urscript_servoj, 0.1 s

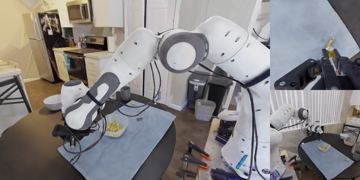R joints 29 57 -5 -81 6 150 67, 691 325 37, 18 7 -98, 67 72 18, 14. Camera 128 581 568, 52 -75 -40, -82 -57 0
servoj([0.5107, 1.0023, -0.0810, -1.4171, 0.1061, 2.6163, 1.1631])
rq_move(215)

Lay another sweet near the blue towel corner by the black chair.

servoj([0.4986, 1.0518, -0.0710, -1.3459, 0.1197, 2.6008, 1.1704])
rq_move(255)
